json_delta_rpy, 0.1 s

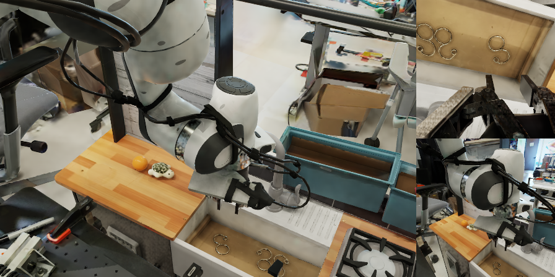R 581 -37 177, 4 3 -100, -35 94 1, 39. Camera 80 -349 882, 61 45 -65, 60 -80 0

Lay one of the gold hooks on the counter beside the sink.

{"arm": {"position": {"x": -3.6, "y": 1.1, "z": -11.8}, "rotation": {"roll": 0.0, "pitch": 0.7, "yaw": 1.6}, "grip": 0.66}}
